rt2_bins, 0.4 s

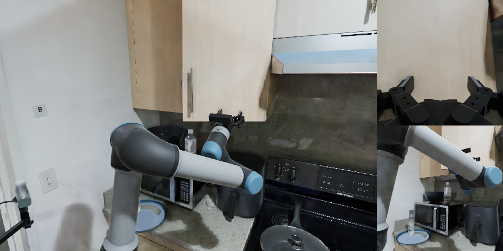R 585 -212 633, 90 -15 41, -16 -99 0, 85. Camera -410 -302 806, 93 28 -23, 28 -96 0

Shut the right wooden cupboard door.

0 142 133 128 127 130 126 1
